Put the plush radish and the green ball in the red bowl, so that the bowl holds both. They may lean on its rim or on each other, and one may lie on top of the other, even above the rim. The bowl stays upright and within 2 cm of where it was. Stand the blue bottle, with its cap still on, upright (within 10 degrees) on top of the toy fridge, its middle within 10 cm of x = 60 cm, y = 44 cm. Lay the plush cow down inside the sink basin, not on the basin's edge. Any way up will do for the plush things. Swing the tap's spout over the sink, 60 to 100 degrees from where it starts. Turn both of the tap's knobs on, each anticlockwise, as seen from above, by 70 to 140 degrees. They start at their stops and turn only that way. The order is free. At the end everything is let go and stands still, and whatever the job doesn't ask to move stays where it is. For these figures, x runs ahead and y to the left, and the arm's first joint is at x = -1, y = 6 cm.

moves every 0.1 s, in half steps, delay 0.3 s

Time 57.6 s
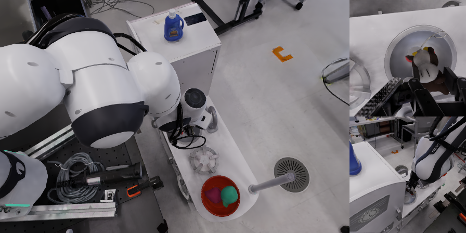C565 R508739350493599514470484594038e466579303

R523586501494512495490
R525574505496510495490
R523562508496508495490
R523554508496506495490
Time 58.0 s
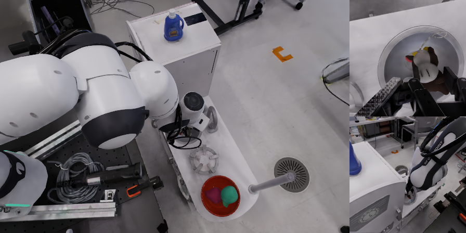C565 R508751353492599514479484596038e465591306

R521542508495506497490
R519536507495506497490
R516532505494506495490
R514532506496506495490
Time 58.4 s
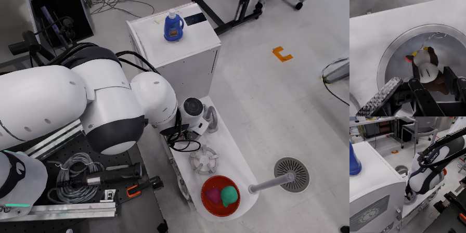C565 R509759353493599515480484597038e463600306

R514532504496506495490
R513534502497506497490
R513534502495504497490
R513528502495504497490
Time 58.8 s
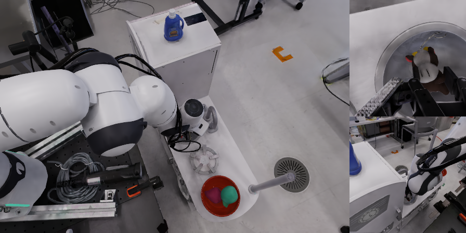C565 R509761353493599514480484597038e463603306

R514520504496504495490
R512516505496504495490
R512512505496504495490
R512510505496504495490
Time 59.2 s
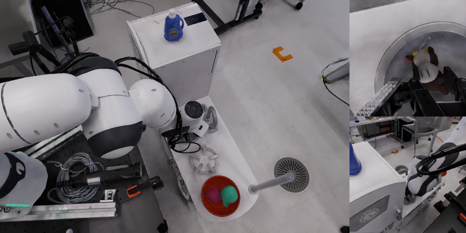C565 R509765353493599514480484597038e461607306

R511510503496504495490
R509510501497504497490
R507508502
R504506501
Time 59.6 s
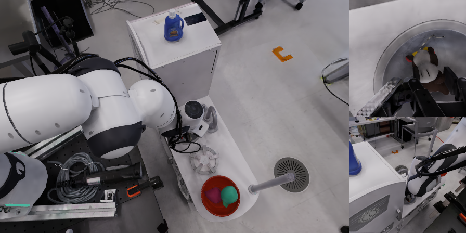C565 R510765353493599514480485597038e461608307

R504502499
R501500498
hold
hold
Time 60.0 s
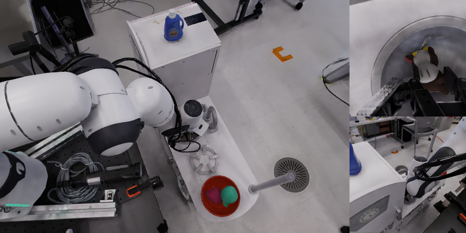C565 R511767354495599513481486597038e460610308

hold
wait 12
R498498499500500500524
R498496501500500500524
R498496501500500500524
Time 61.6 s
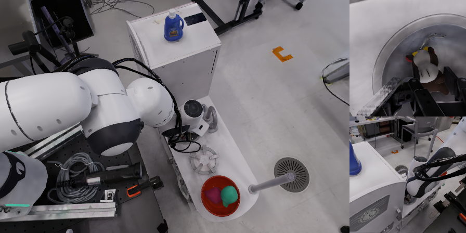C565 R511767353495599513482486597038e460610308

R498496501500500500517
R501494502500500500508
R501494502
R501478502505508503500
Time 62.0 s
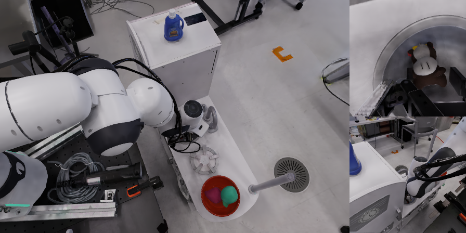C565 R511767353495599513482486597058e460610308

R499462502508514506500
R502436506515526508500
R505414509520536511500
R510408520524542511500
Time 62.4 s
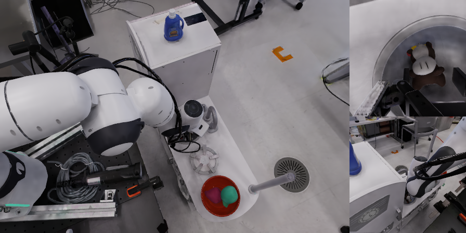C565 R511766354494599514483486598062e460608307

R513408529525544513500
R520422544527546513512
R525438553524544511512
R522462544517534507509
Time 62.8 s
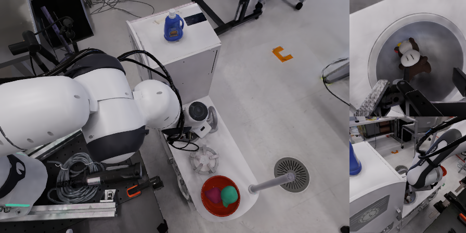C565 R512755357492596525501475597062e465601302

R523480541512530507509
R524492539510528505509
R528496537510526505507
R533500534509522503500
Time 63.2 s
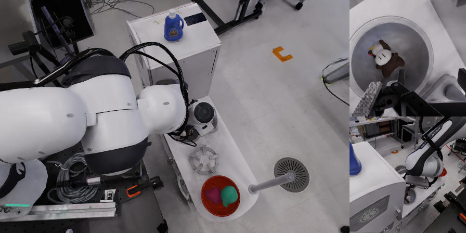C565 R515745364491592538521464591075e468595296

R534506527509520501500
R530512516506516500500
R527518513506514500500
R526520511506514500500
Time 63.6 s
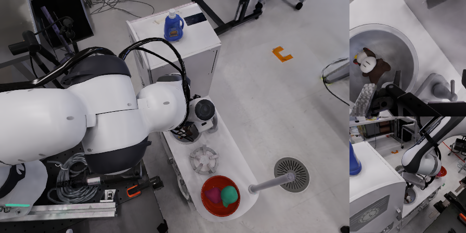C565 R516741370492590543531461587083e468595296

R527520513506514500500e491532513
R527518515506516500500e490532516
R528518516506512498500
R526518515503508497500
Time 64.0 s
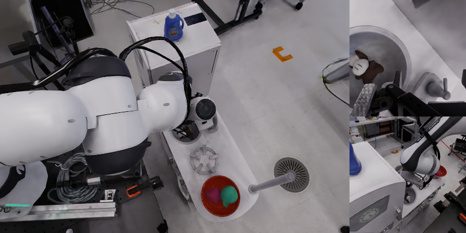C565 R518740373493589546536460584083e468595296

R522522510
R520524504
R520524502
R520524502
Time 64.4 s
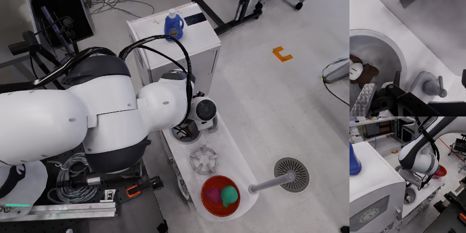C565 R519739374494587548541458581083e467596297

R519524500
R517520501
R519514500
R518506499
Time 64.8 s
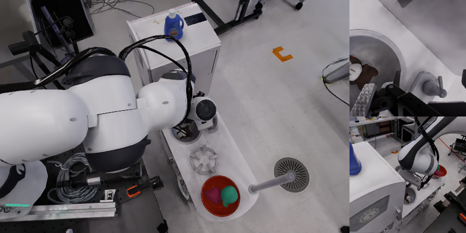C565 R519740375494587548542458581083e467597297

R516498499
R510496497
R503496497
R497498497
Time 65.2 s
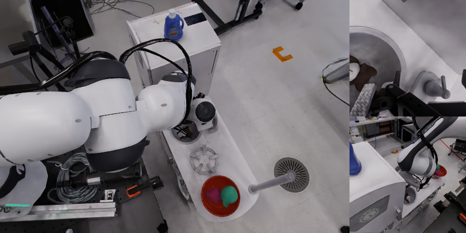C565 R521743375496587549542457580083e466600298

R494498495
R494498495
R497498497
R497498497
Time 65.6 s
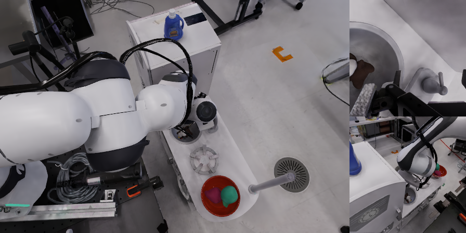C565 R522743375496587549542457580083e466600298

R497496497
R496496499
R496496499
R496496499
R498496499
R498496499
R498496499
R498496499
R499496498
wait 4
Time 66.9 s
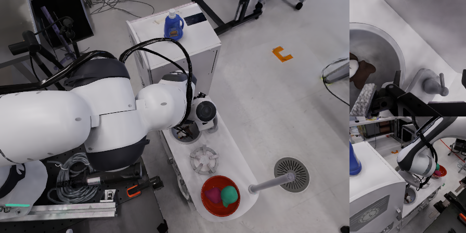C565 R521743375496587548541457580083e466600298

hold
R505520509
R507534517
R510538518
R513548521
R515554521
R514554519
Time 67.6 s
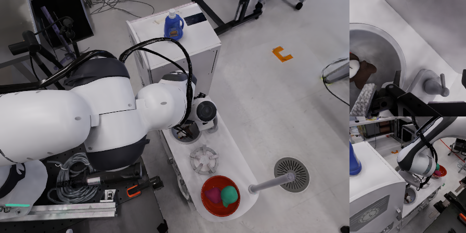C565 R521743375495588548541458581083e466600299

R515550514
R514546512
R515542508
R515542508
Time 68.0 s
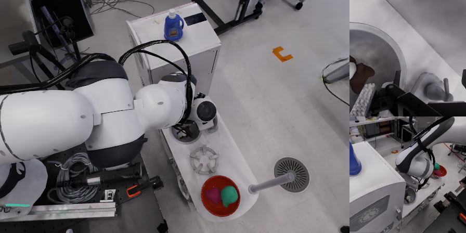C565 R521747377495588548540458581083e464605301

R514542506e470554526
R512542505e468554526
R510536505
R509528508
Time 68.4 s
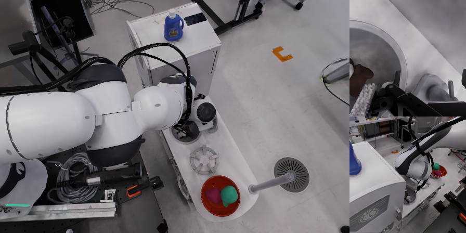C565 R522750378495587548541458581083e462609302

R508524506
R509522501
R513518500
R517508501
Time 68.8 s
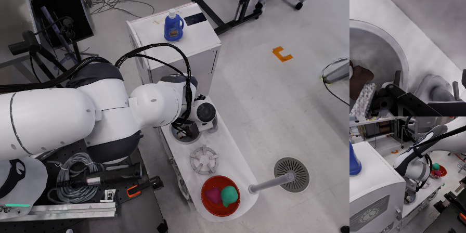C565 R522753378495588548542459581083e460612305

R520500502
R516492504
R509492503
R502494501
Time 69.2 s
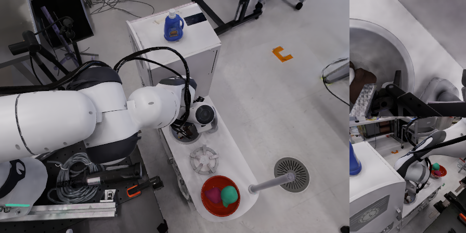C565 R521756378495588548542458581083e459615305

R498496501
R496498499
R496498499
R496498499
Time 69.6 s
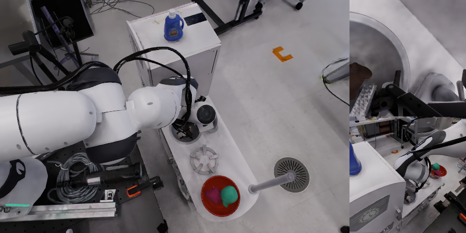C565 R524756378496587548541457580083e458616305

R496498499
R496498499
R496498499
R496498501
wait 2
R500496500
R500496500
R500496500
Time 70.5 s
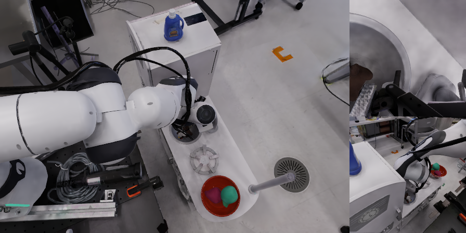C565 R523756378496587548541457580083e458616305

R502496499
R502496499
R501496498
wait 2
R502500485498498494500
R503500476498494488500
R504500465496492480500
R505498461495490476500
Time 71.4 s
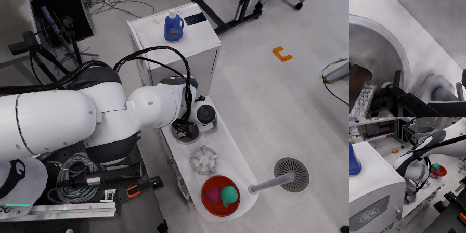C565 R523755378496587548541457581083e459615305

R510498459494488473500
R515496460491486471500
R518494463491486471494
R521494466491486471494
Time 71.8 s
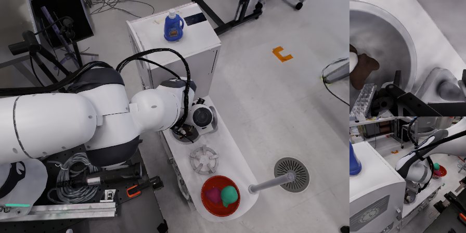C565 R524755375501588547536456582083e460613303

R520494469492488475493
R518494469493490477500
R515494474494490481500
R514494479495492483500
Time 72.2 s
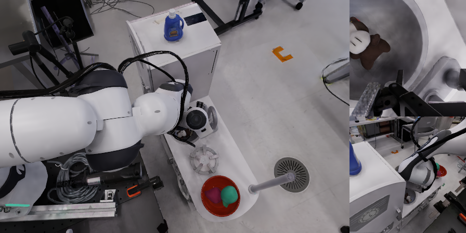C565 R526755368511589544524455586077e462611300

R512494486496494489500
R510496493498496492500
R508490498500496494500
R506486500500498494500
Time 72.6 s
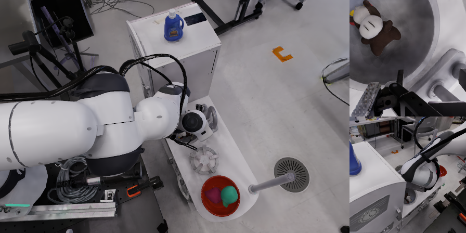C565 R528755364516589542518456588077e463611298

R499462502e513462496
R492440502499498496500
R490404501495500504500
R491372497490504509500
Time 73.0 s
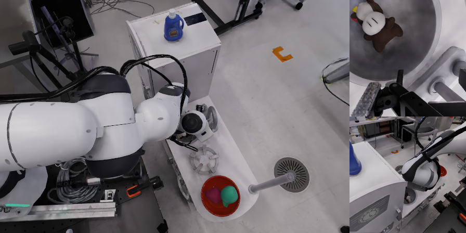C565 R528754363517589542516456588077e464609297

R497350484486506515500
R499338475481508519500
R524350457479508519500
R549366443476510516500e470354553
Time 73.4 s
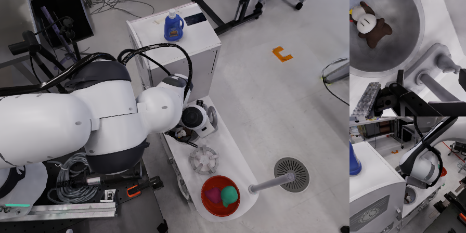C565 R528742364516590541518456588077e466597298

R567408438478510511500
R572448442481508508500
R573482450483504505500
R553502475486502502500
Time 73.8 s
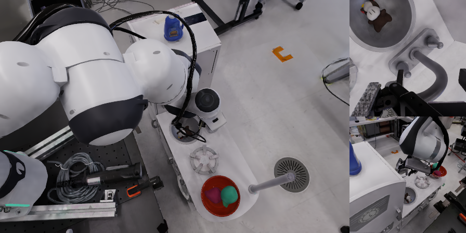C565 R534721357511594533523465591077e466574303

R554532492490500501500
R554558504489498499500
R548560514491498499500
R538582522493498498500
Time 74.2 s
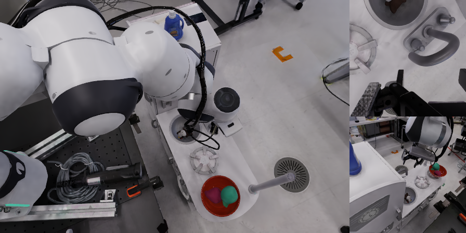C565 R542715346509596526528473592077e465569304

R528596529
R522586531
R501568518
R481550506
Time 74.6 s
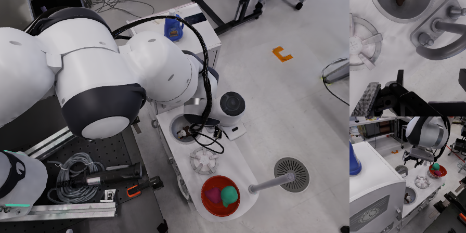C565 R545721343508597523528475593077e465575305

R462528499498498494500
R445516498500498494500
R431506513501496496500
R423496528501496496500
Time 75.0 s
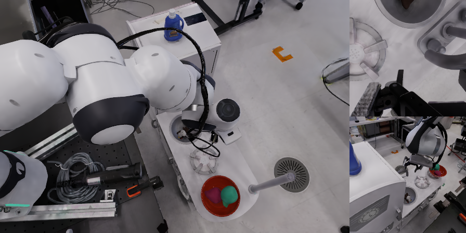C565 R543731342507597522529477593077e466582305

R431486546501494496500
R437482561503494495500
R457482557501496496500
R475484547
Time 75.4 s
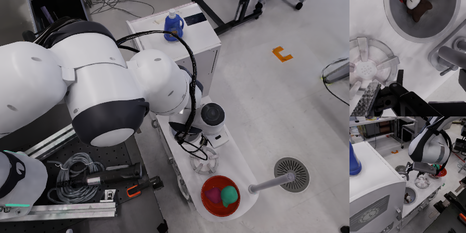C565 R532734341508597521529477593077e466580304

R492488534
R502492527
R520502502496502499500
R533510484492506500500
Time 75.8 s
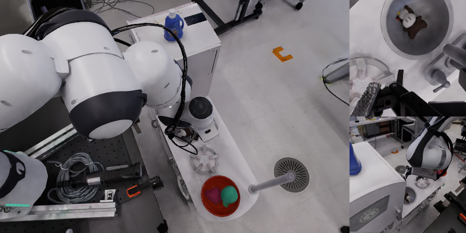C565 R525733345508597522528477593077e465577306

R549530470485510505500
R559544475481514506500
R562552491481512506500
R553566515486508502500
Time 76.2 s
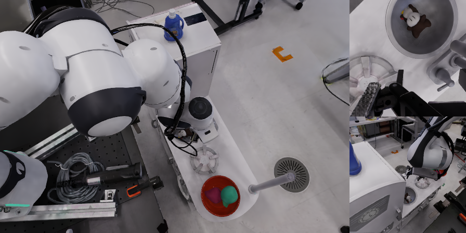C565 R525733343508598520529479593077e465577307

R542572529489504499500
R533574532493502498500
R528566531
R526558532
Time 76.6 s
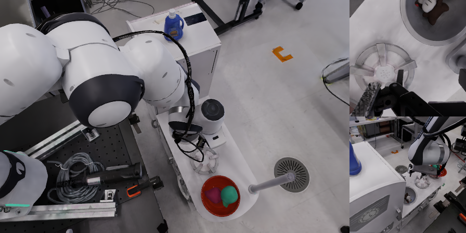C565 R531737335503599510537489592077e463582312

R525548532
R523542533
R519538534
R516538533
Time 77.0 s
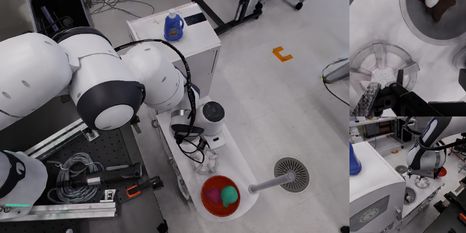C565 R532744335503600508538491592077e462589313

R514538533
R514532531
R514526531
R513522529
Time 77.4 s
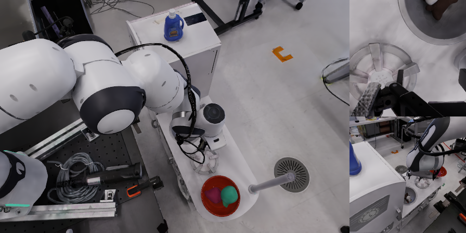C565 R533748335504600508538491592077e461594313

R511518530
R511516530
R509516529
R513512527
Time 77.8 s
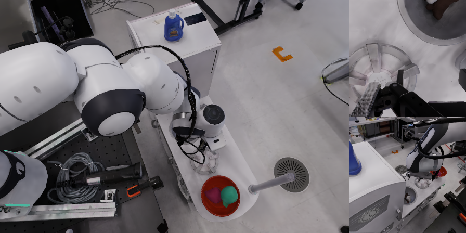C565 R534749335504600508538491592077e461596313

R518506524
R520498519
R521492513
R514492504
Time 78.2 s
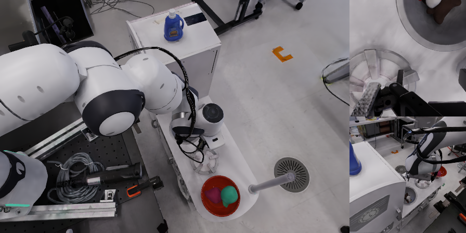C565 R532752337503600507538492592077e460599314

R506492500
R499496498
R497498497
R495498497
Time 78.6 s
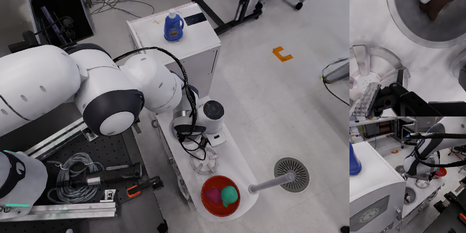C565 R535752339505600507537492593077e459601314

R495498497
R495498497
R495498497
R496498499
R496498499
R496498501
R497498503
